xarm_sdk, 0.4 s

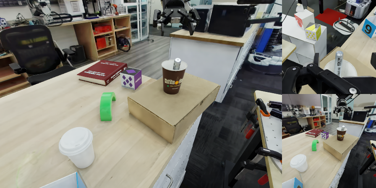R 514 127 290, -40 77 -50, 89 46 0, 88. Camera 390 595 388, 41 -71 -57, -88 -48 -3
arm.set_servo_cartesian([513.9, 126.5, 290.0, -179.9, -60.2, 117.4])
arm.set_gripper_position(850)

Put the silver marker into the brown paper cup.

finish()
